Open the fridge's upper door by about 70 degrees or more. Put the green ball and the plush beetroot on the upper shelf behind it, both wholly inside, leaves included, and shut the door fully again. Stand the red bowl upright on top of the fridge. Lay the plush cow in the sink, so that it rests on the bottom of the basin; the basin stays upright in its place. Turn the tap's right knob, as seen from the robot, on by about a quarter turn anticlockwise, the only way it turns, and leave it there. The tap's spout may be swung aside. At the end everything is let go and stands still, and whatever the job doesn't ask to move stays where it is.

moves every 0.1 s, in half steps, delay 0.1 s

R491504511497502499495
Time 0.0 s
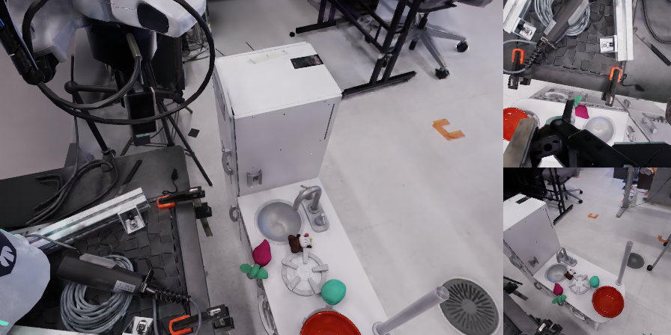C555 R453588330482598493456498590087e361489283

R481506524495502498495
R456516562487508494482
R434524597482512489486
R414534642476516485469
R407540672474518479480
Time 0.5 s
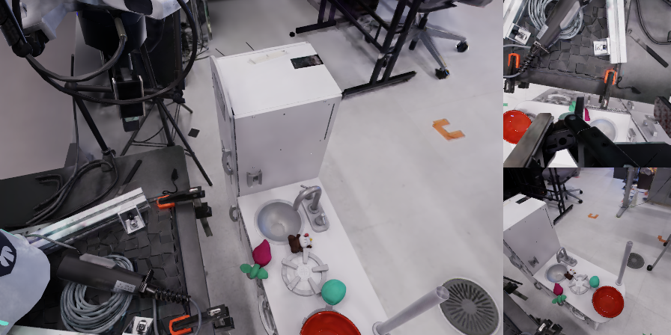C555 R443591345487598483460510591063e364488287

R421546693476520481462
R437550704479524482472
R463556693485526486466
R487560678486528490476
R508564658489528491472
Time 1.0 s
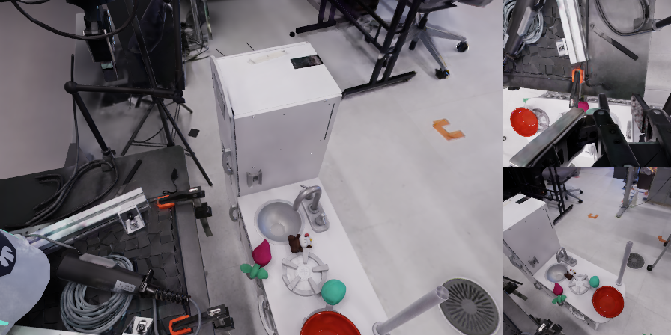C555 R430599378499596471475528593015e378487300

R517566647492528490482
R522568643494528487486
R523568640497530484493
R529568645497530480500
R536566646498532475500
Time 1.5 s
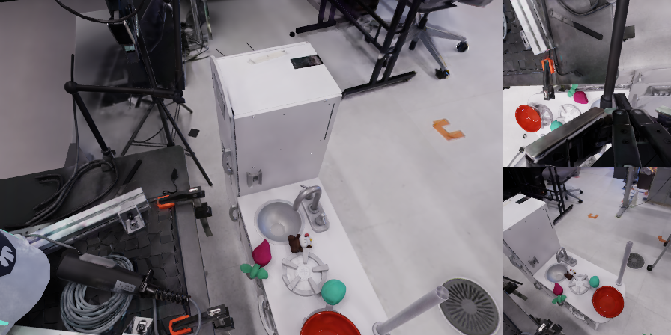C555 R434609399506595469492532594000e403491317

R552562643496534470500
R567558638495536466500
R586552625496538463500
R601546615496540463500
R623534599496540463500
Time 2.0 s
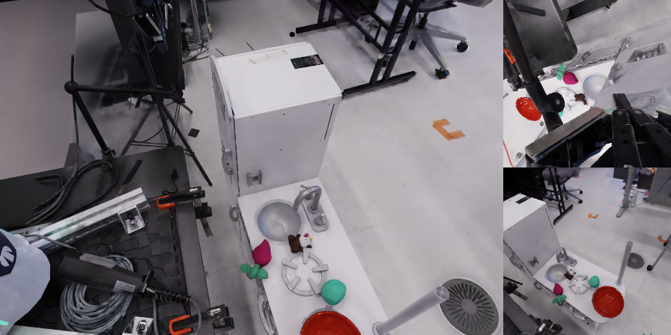C555 R446619423520592466518531594000e419507336

R638522586498540465500
R658516566499540466500
R671512549500542468500
R647552510496544476500
R616592481492544482500
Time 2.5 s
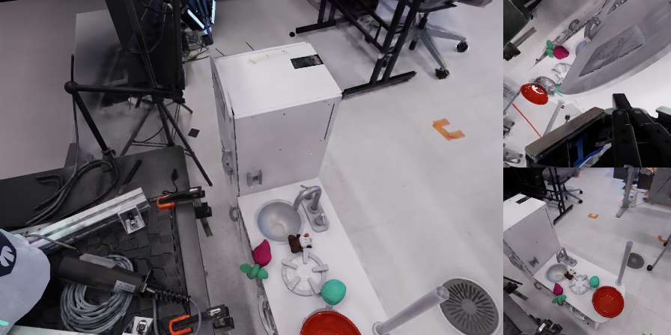C555 R474623433529587460546524586000e424525350

R565620467490540489500
R528630465491536493500
R476580472492530496500
R438526479496524499500
R409482481497522503500
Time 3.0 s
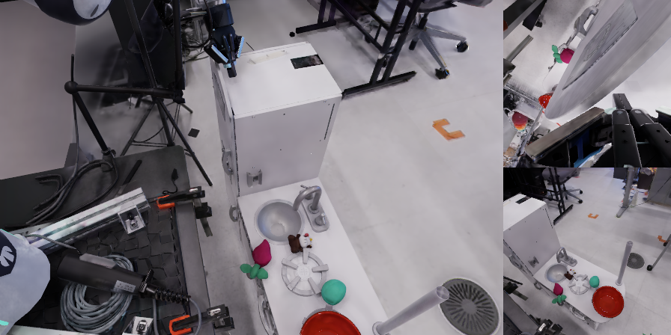C555 R481644427523584451563526573000e428538356

R389466473496522506500
R376470473499526511500
R362480476503532516500
R354486495510534522500
R353486515515532524500
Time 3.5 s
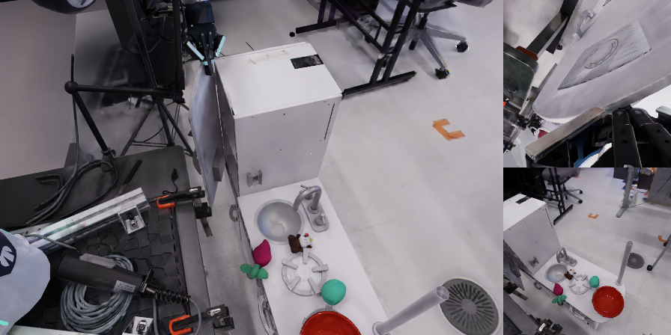C555 R461642428509587451572528563000e426535356

R367490544524530526500
R383492566529528528500
R402496572530524526500
R425496566527520522500
R444498551521514518500
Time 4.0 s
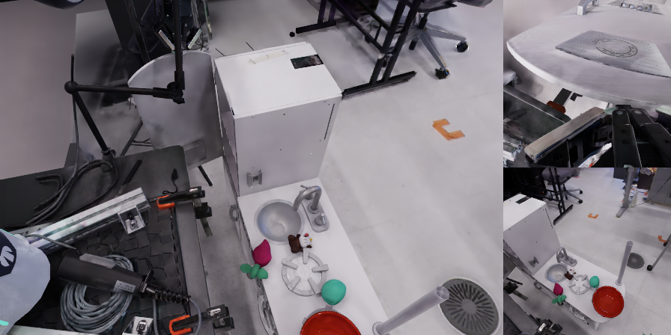C555 R442641440489593465577530556000e425533356

R456498538515512514500
R470500523510508509500
R481502511506506506500
R486502507504506505500
R489502504504506505500
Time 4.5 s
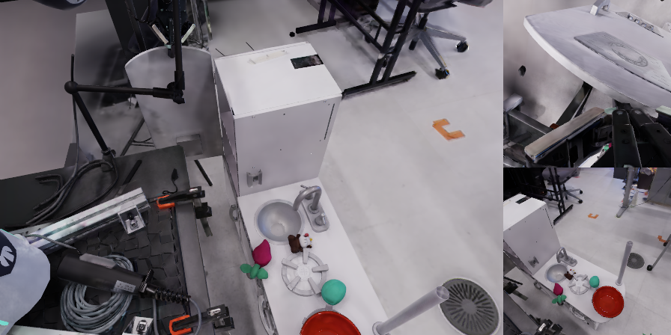C555 R438640445484594470577531556000e425534355

R489502504504506505500
R491502503504506505500
R492502501
R493502498
R494500496
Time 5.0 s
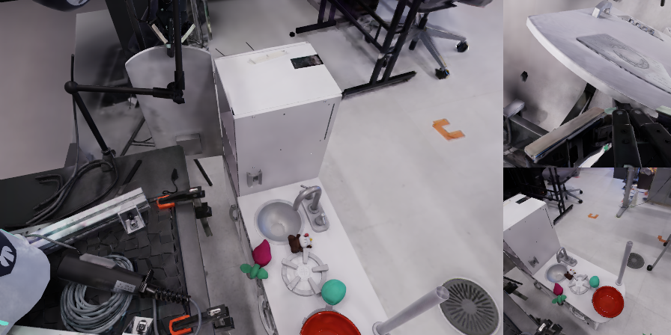C555 R437641446481594472578531554000e426534355

R496500495
R499498496
R501496496
R501494497
R503494497
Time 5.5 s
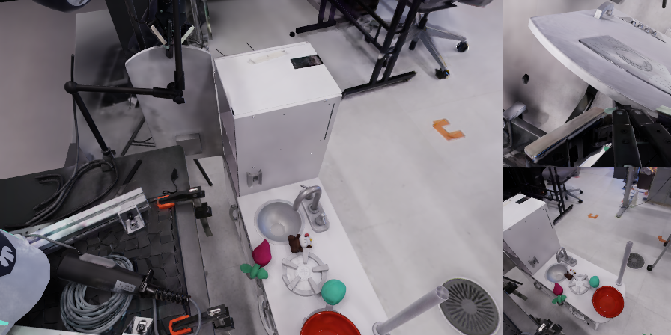C555 R437641446481594473578532554000e426533355

R503494497
R503494497
R503494497
R501496496
R501498496
R501500496
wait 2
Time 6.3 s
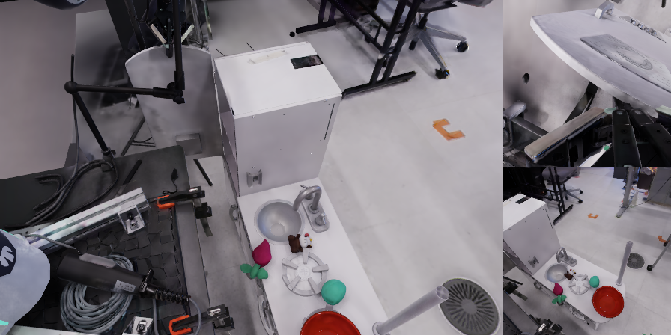C555 R437640445481594472578531554000e426532354

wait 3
R516476509505494502500
R529452517510490505500
R558426516518472515516
R580410512523456524516
R608424499531440534540
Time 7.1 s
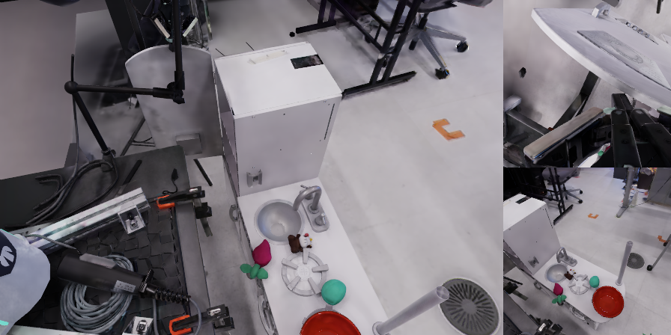C555 R443633447480595477571530564012e429531352

R624446487533428541540
R638468476538418544540
R643482472544412546540
R635490468548408547540
R625492465552406546539
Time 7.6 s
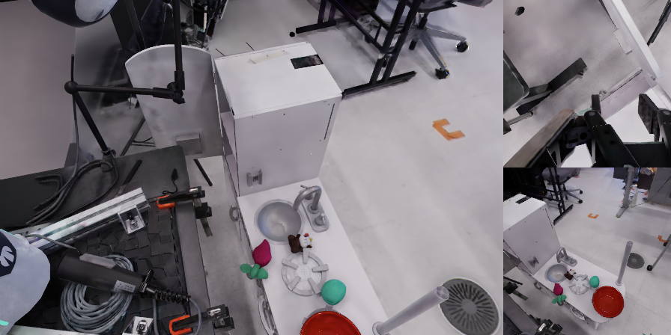C555 R469623440468594486523522595051e439532344

R597494439552402546530
R572494416552398546520
R550518387549396544510
R540540370549394542500
R531572358547394539500
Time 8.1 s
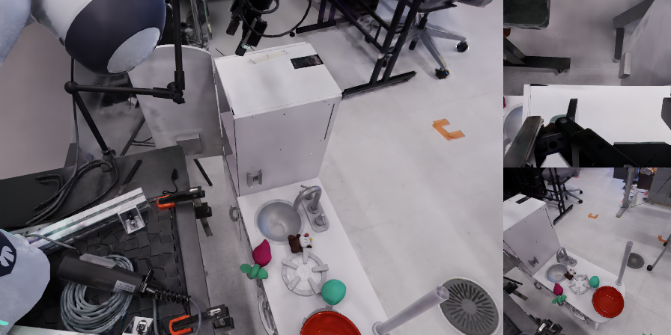C555 R484622423452587488458489590081e450538335

R527596351545392533500
R523612352545392527500
R521618357546390522500
R521622372549392519500
R523626382550392517500
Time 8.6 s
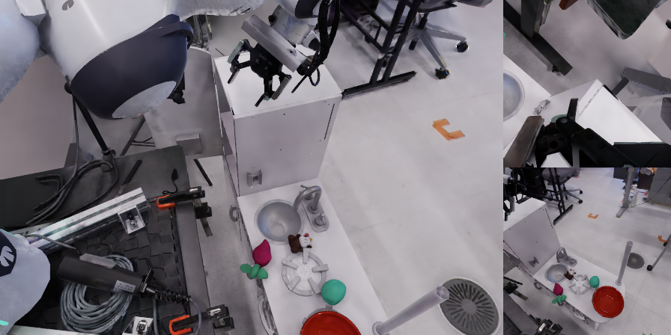C555 R489643392448582476416456531081e459540320

R523630395551392514500
R523634401551394514500
R524634409551394514500
R526636415553394513500
R529636420553394513500
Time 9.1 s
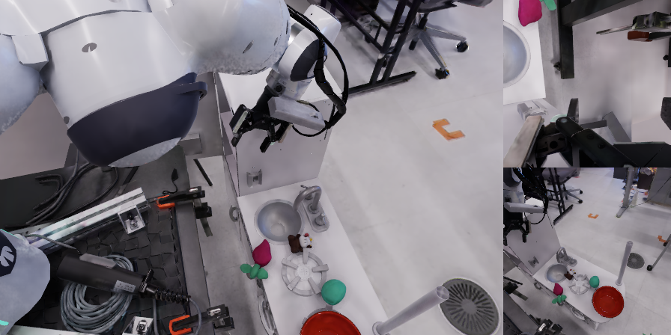C555 R492665374457585470421449466081e463543310

R531636424553394511500
R534638427552394510500
R536638428552394510500
R537640430551394508500
R538642432551394506500
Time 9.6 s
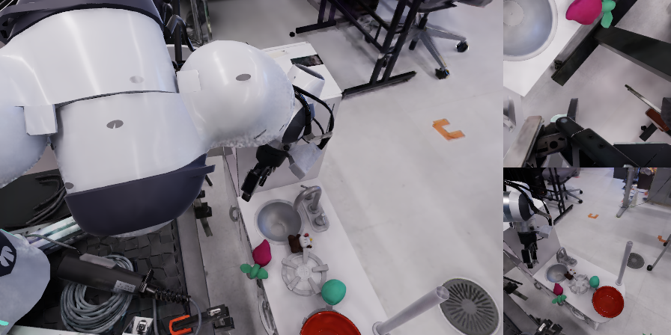C555 R495690357469591474468464412081e467551297

R544642436549396502500
R548640437547400501500
R550628449541412496500
R551618459534422495500
R547588475525442491500
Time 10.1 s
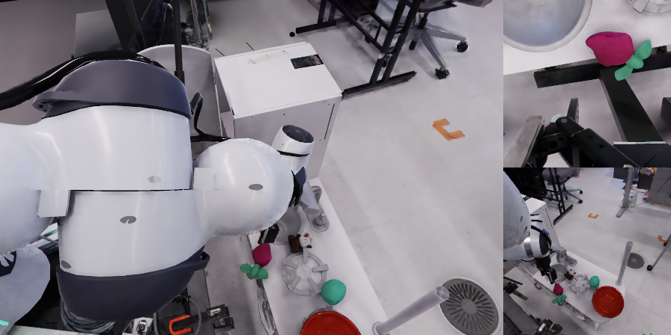C555 R500714342481597486529492405081e468562286

R547564488516456490500
R543540502510472492500
R539526508504484494500
R535520509502490495500
R532520508502494493500
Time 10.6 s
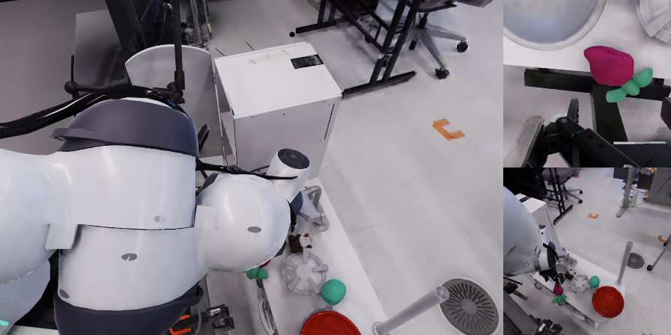C555 R502718340484598489541496409081e468567282

R529520509502494495500
R528522507501496496500
R523520507
R521516505
R514510504
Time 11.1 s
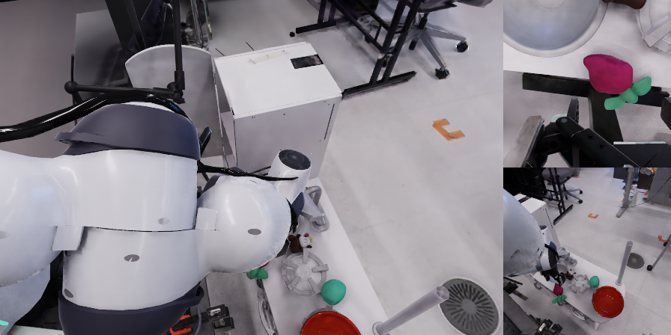C555 R505720341486598489543496410081e468569283

R509502501
R504498499
R501494497
R497494497
R496494495
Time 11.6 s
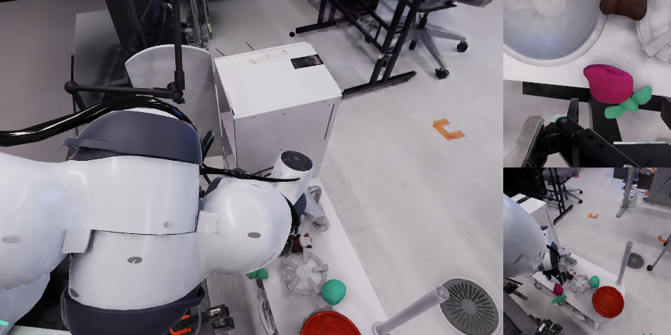C555 R506721342487599490543496410081e468571283

R494496496
R496496495
R496496495
R497496497
R497496497
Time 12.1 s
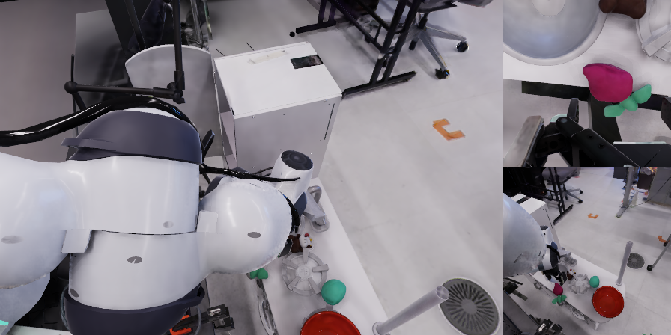C555 R506721341486598489543496410081e468572284

R497496499
R497496499
R497496499
R497496499
R497496499
R497496499
R499520496501498502500
R502546495
R497574491501490504500
R492602490500484506500
R492610496501484504500
R494608502501488502500
R500592506502494499500e489574546
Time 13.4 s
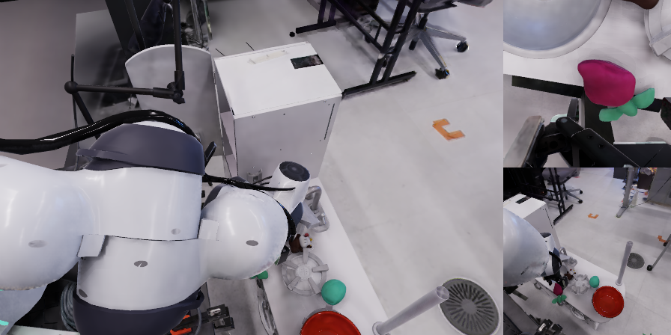C555 R503732338483598486550497414081e468578285

R505578507e490560544
R509560507
R510548509
R511538509
R509532507
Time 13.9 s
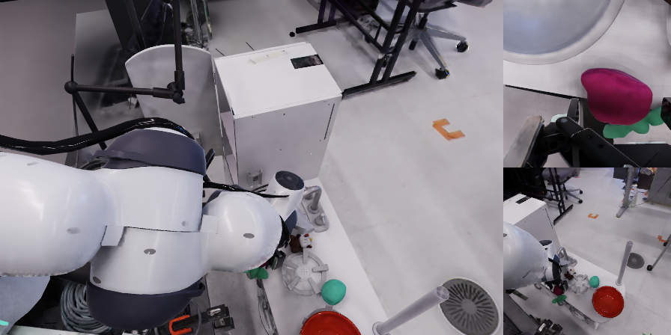C555 R502739338484598485551496414081e467584289

R509528507
R507526508
R507526508504498499460e495518523
R507526508504498499460e495518523
R506524506504498499460
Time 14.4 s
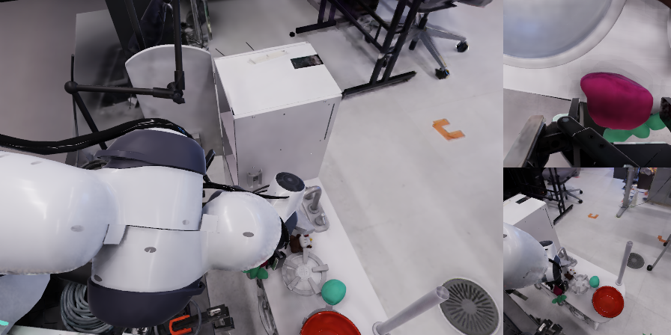C555 R502740338484598487552497414068e467585290

R504518505501500497460
R501510504502500499460
R500504500500500500460
R500504500500500500460
R497504499500500500460
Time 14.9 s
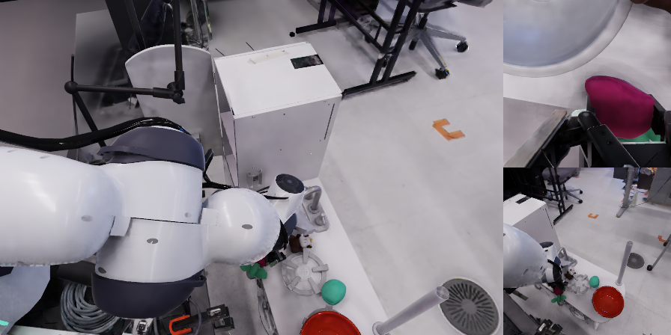C555 R503742339485598487552497415050e466585292

R497504499
R497504499
R497504499
R497504499
R497504499
R497504499
R497504499
R497504499
R497504499
R497504499
R497504499
R497504499
R500490500
R501476502
R499450504
R499426504501498502490
R510370499499504498490
R520318491498508494490
R542288479492530477490
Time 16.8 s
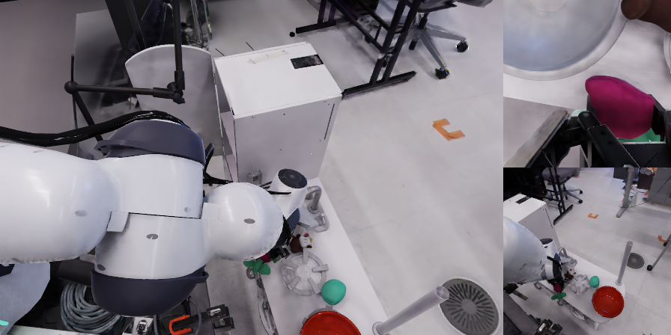C555 R508734342487599489551497414050e467578292

R552276467489548462490
R544308468486562448490
R525352468485566444490e477322557
R501400472489552457490e476368559
R497426480491554456490
